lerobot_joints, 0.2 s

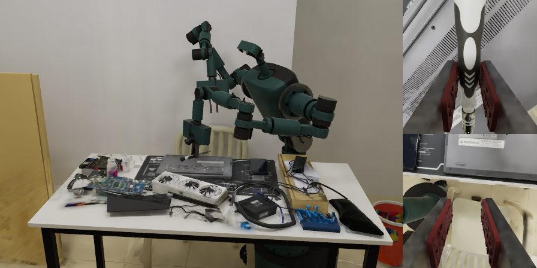R joints -92 -73 -33 112 -31 47 -6, 274 -85 225, 8 38 -92, 94 -34 -7, 21. L joints -39 96 4 -73 -97 89 -97, 430 78 81, 8 2 -100, 31 -95 0, 14. Camera 984 1674 794, -32 -88 -34, -94 34 0
{"right_j1.pos": -91.7, "right_j2.pos": -72.6, "right_j3.pos": -32.5, "right_j4.pos": 111.5, "right_j5.pos": -30.5, "right_j6.pos": 47.1, "right_j7.pos": -6.1, "right_grip.pos": 25, "left_j1.pos": -39.3, "left_j2.pos": 96.1, "left_j3.pos": 3.8, "left_j4.pos": -73.3, "left_j5.pos": -96.8, "left_j6.pos": 88.9, "left_j7.pos": -97.2, "left_grip.pos": 16}

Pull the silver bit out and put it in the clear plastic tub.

{"right_j1.pos": -89.5, "right_j2.pos": -84.5, "right_j3.pos": -38.6, "right_j4.pos": 110.1, "right_j5.pos": -30.5, "right_j6.pos": 35.9, "right_j7.pos": 7.9, "right_grip.pos": 23, "left_j1.pos": -39.9, "left_j2.pos": 99.5, "left_j3.pos": 5.2, "left_j4.pos": -65.2, "left_j5.pos": -98.5, "left_j6.pos": 89.6, "left_j7.pos": -105.6, "left_grip.pos": 0}
